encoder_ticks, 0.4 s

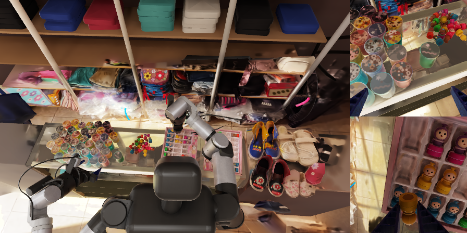R joints -94 -21 50 -51 -69 95 39, 497 -13 78, 13 -2 -99, -98 -15 -12, 22. L joints 65 50 68 -129 125 53 137, 238 418 168, 74 -31 -59, -38 -92 1, 103. Camera -134 -30 1221, 54 2 -84, 1 -100 -1
978,1808,2621,1463,1262,3124,2495,22,2788,2617,2824,579,3474,2656,3607,103

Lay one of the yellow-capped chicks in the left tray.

1005,1790,2573,1490,1309,3141,2613,11,2788,2617,2824,579,3474,2656,3607,103
